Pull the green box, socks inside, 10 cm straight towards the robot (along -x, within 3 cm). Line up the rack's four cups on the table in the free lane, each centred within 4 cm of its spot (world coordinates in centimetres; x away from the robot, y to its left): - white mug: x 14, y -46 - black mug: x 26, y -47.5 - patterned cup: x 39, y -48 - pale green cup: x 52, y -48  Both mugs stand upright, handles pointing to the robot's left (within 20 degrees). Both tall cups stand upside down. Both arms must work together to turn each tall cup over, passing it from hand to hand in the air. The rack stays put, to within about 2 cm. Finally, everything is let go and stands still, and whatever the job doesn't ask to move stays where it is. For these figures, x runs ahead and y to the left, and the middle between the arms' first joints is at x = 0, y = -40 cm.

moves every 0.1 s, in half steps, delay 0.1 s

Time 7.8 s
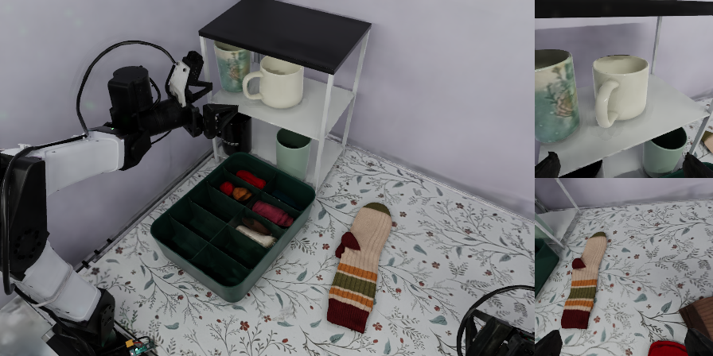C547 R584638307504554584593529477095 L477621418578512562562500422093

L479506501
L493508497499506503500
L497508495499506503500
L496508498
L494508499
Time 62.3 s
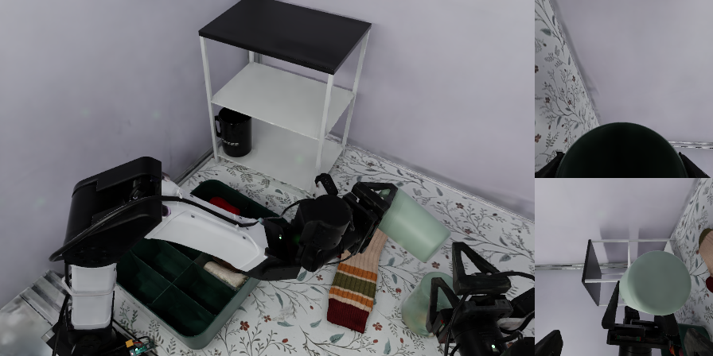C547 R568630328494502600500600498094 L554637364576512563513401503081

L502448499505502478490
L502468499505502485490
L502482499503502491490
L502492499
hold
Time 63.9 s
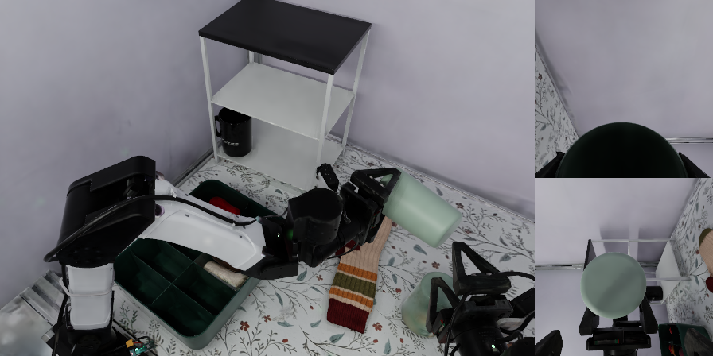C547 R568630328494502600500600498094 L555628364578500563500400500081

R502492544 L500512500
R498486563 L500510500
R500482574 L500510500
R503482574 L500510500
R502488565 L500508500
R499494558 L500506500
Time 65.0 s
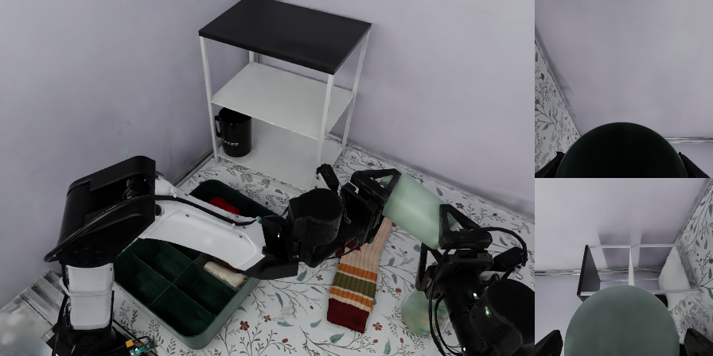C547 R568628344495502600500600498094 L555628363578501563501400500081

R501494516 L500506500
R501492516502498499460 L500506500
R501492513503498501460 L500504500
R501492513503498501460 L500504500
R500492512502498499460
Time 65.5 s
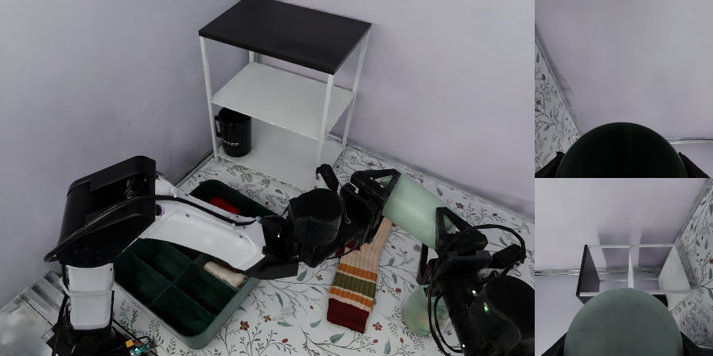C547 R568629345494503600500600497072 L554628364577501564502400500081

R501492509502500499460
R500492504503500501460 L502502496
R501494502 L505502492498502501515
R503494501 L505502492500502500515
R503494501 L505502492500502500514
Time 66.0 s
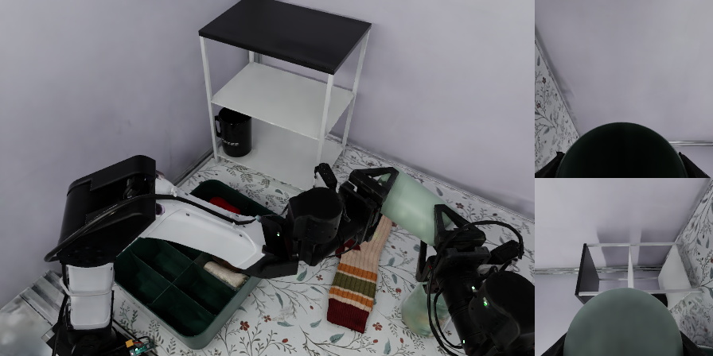C547 R567629346493503600501600497072 L554628364577501564501400501087

R502484499 L501504497
R502482499
R502484499
R501484497
R502484499 L484502489
R502484499 L466502477
R508490502498496489490 L441504467502498506500
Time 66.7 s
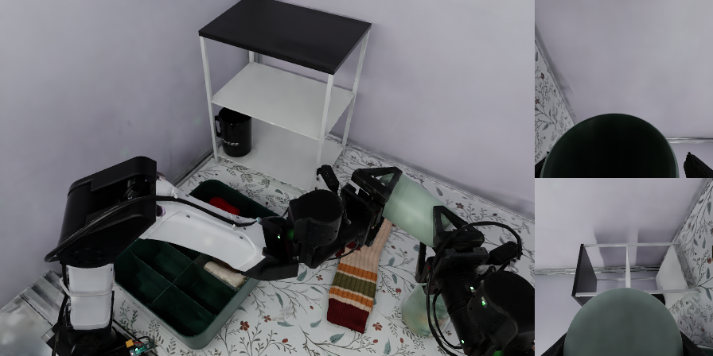C547 R567630346493504600501600496072 L554629362578501563501400501094

R515496505493490478490 L420494464503494508500
R524504511485484462490 L407482496508484516500
R528512513477476450490 L406488525514476529500
R524520511471470440490 L408512560521468548500
R518530510466466436490 L408538579525462565500
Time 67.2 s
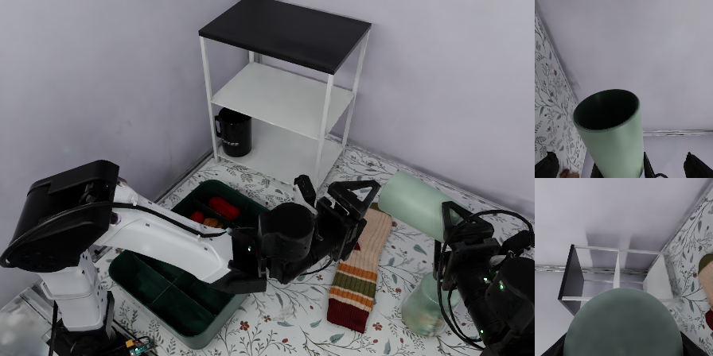C547 R574630349491511599517598490072 L543628356577503563506400498094

R513540506462462434490 L402554595527458575500
R512548504459462433490 L398556599528458580500
R515560505456462431490 L393554595528458580500
R518576502451464432490 L390548592528460580500
R522584500449464433490 L389546590528458580500
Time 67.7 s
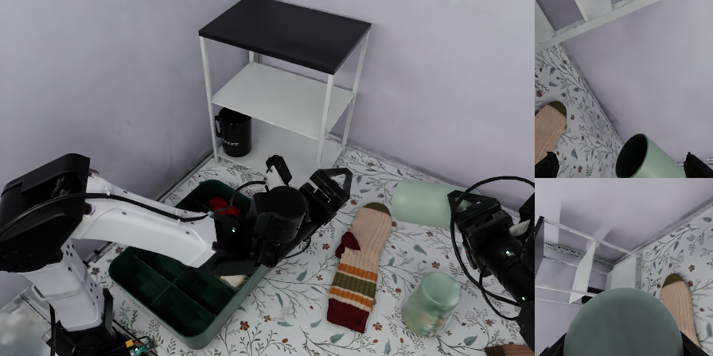C547 R581630353484531594554582482072 L530633370560516578539409489094

R523586495449464433490 L388546589526458581500
R526582493449464433490 L387542590526458581500
R527578490449464433490 L386542588526458581500
R528574489449466433490 L384542586527458583500
R531574485449466433490 L386546585525458584500
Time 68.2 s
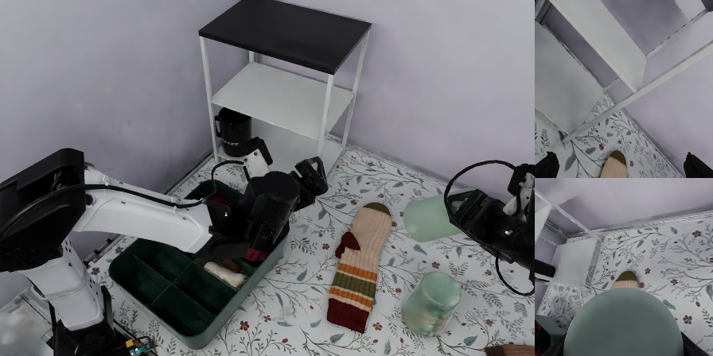C547 R587637358486556582584550480072 L515638385536521591572431488094

R536576482449468433490 L389546583525460584500
R539578480448470434490 L392540584526460581500
R536584474451476443490 L393532581527460578500
R530588469455480453490 L396526582527458575500
R517598460463486469490 L399522579526460569500
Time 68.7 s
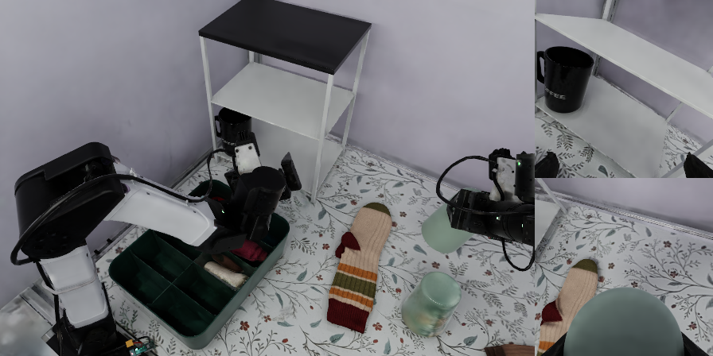C547 R593643362499573569599513489072 L499647399509516598595469496094

R508596464472492482490 L403518579525462565500
R500586471482496490490 L420520578520470549500
R498572478487498494490 L435522580514478534500
R496542486495498496490 L453514575509484521500
R495520492 L470502572505492511500
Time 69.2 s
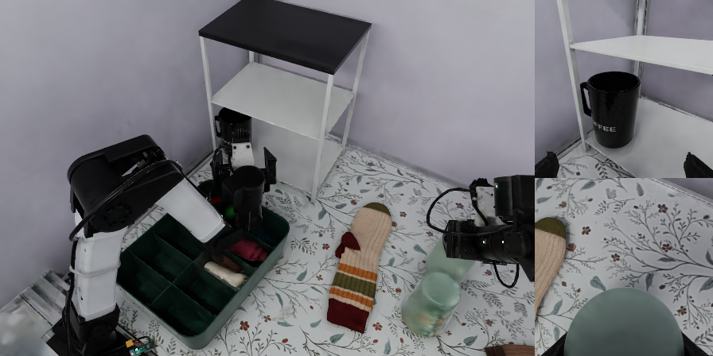C547 R596661358504582558600501492072 L486655414489505599599499511094

R493514493 L489488553506496506500
R493512485 L495488532
R491514479 L495496518
R491516475491498501490 L494500513499498506500
R492516472489500502525 L491500513498496504500
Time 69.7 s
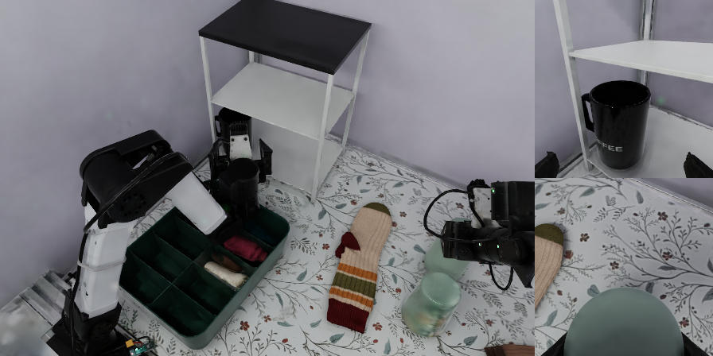C547 R596662361505579562600500492072 L484654420487501599599500513094

R490516470489500502525 L491502513498496504500
R490516470489500502524 L490502511498496504500
R491518468487500501500 L491506508496496505500
R490516466487500501500 L495508503496498505500
R490512470487500501500 L498510501496498505500
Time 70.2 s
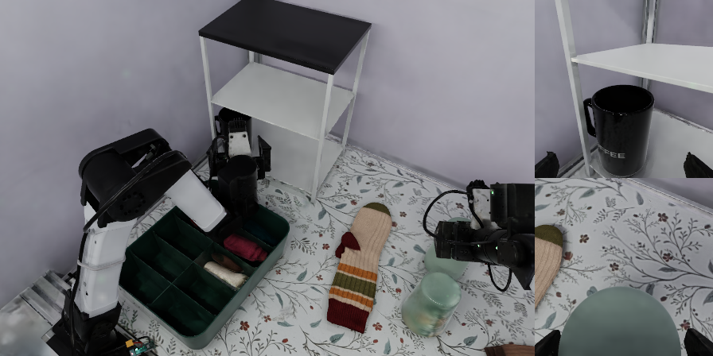C547 R596663361505578562600500492095 L483653421486501599599500514094

R493510474488500500500 L500506500
R495508482491500501500 L500504500
R498508489494500502500
R498508494
R499504498
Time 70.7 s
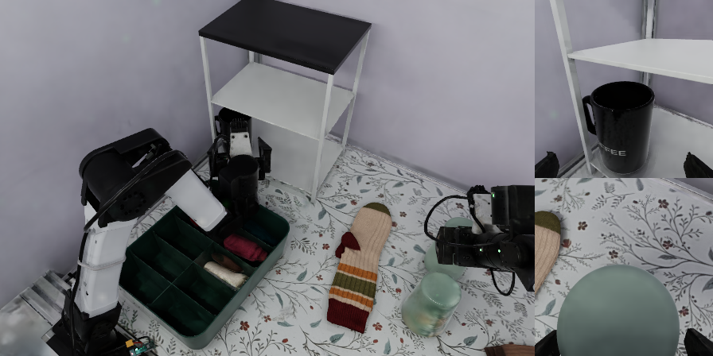C547 R596664357504581558600500492095 L483654422486502599599503514094

hold
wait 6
R499484498 L498498508
R498468494 L498498518501502497500
R499442487 L496500531501504497493
R497412481 L492502543501504497493
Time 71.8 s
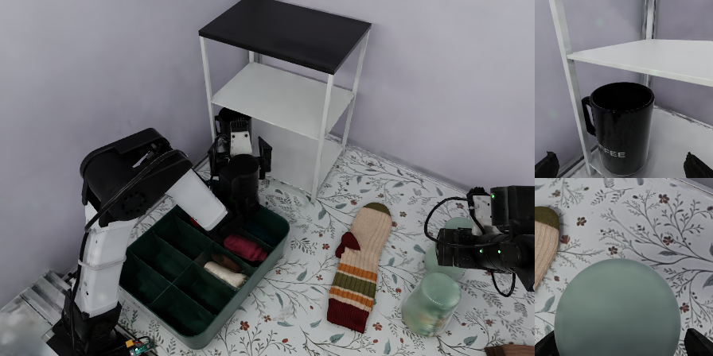C547 R596664356504582557600500492095 L483654423485501599599502514094

R498382475509500499500 L492504550501506497494
R498366471516500499500 L498504552499508498500
R497366459521500499500 L500504552499508498500
R497374454522500498500 L502502551499508498500
R498424463513500499500 L502504547499506498500
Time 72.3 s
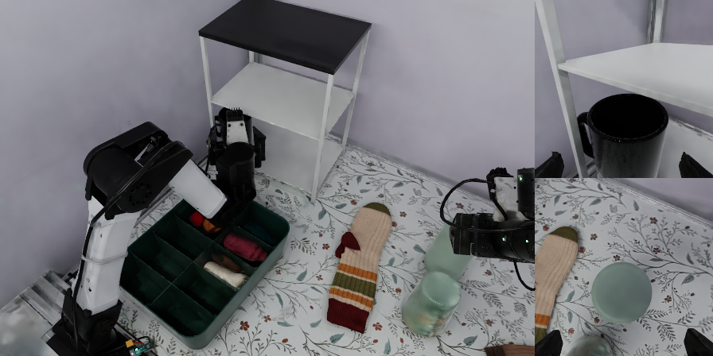C547 R595644351505578563600500492095 L481654432485501599599501515087

R500464486509500499500 L503506541497506499500
L503506534497506499500
R500520507 L502504529497506499500
R500516507 L501504521499506498500
R501512509 L501504513
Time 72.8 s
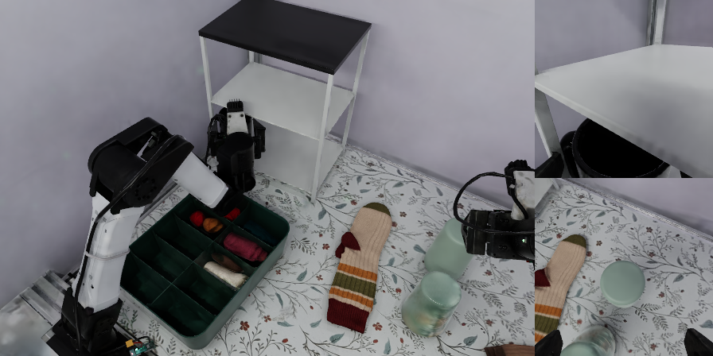C547 R595635347505575566600501492095 L481654438486501599599501514087

R501512509 L502504506
R500512507 L503502505
R500514504 L502500503
R500514504 L502500503
R501514502 L500500504
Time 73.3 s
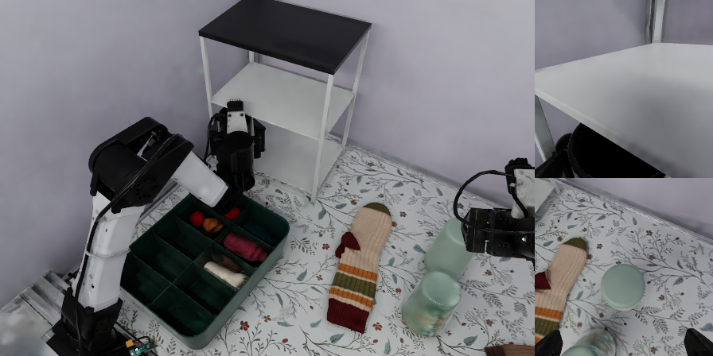C547 R595635348505574568600501492095 L481654439487501599599501513087

R501512502
R500508500
hold
hold
hold
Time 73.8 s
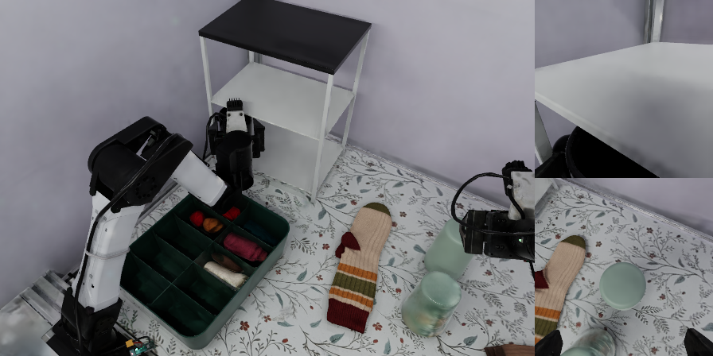C547 R595637348505574567600501492095 L481654440488502599599501512087

L502500499500500500460
L502498499500500500460
L500500500501500502460
L499500498501500502460
L499500498500500500460
